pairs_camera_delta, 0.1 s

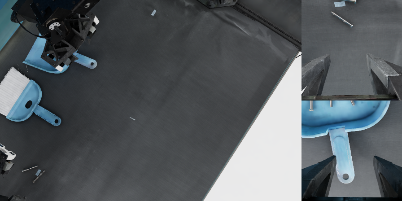R -182 -134 670, 1 11 99, 58 -81 9, 44. L -346 171 599, -1 12 99, -56 82 -10, 43. Camera 713, 0 -11 -99

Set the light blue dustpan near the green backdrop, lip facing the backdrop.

R: position x=+41 y=+8 z=-47 rotation rx=-0.6 ry=-1.1 rz=-0.9 grip=+1 | L: grip=+1
